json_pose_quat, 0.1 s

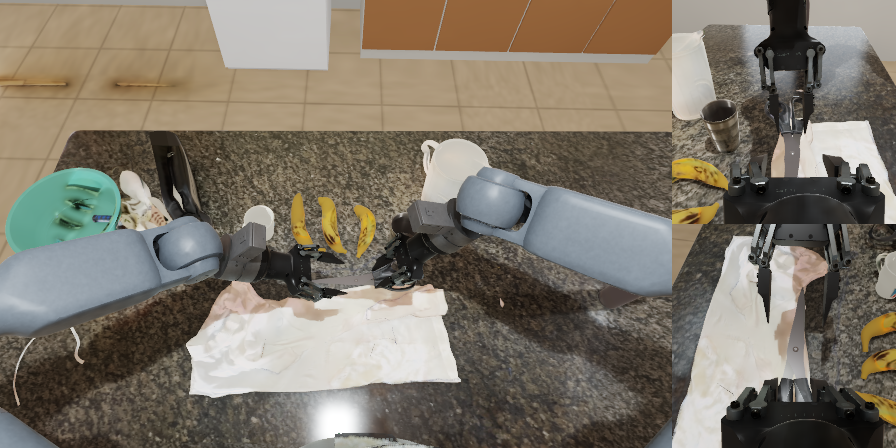R 402 -50 141, -8 50 -86, 99 15 -1, 35. L 394 21 162, 8 -81 -59, -100 -9 0, 62. Camera 109 31 889, 49 0 -87, 0 -100 0
{"right": {"position": [0.402, -0.050, 0.141], "rotation": [0.199, -0.630, -0.732, -0.168], "gripper": 0.035}, "left": {"position": [0.394, 0.021, 0.162], "rotation": [0.307, 0.659, -0.599, 0.336], "gripper": 0.062}}

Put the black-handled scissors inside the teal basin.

{"right": {"rotation": [0.199, -0.630, -0.732, -0.167], "gripper": 0.000}, "left": {"position": [0.396, 0.012, 0.153], "rotation": [0.308, 0.656, -0.602, 0.335], "gripper": 0.046}}
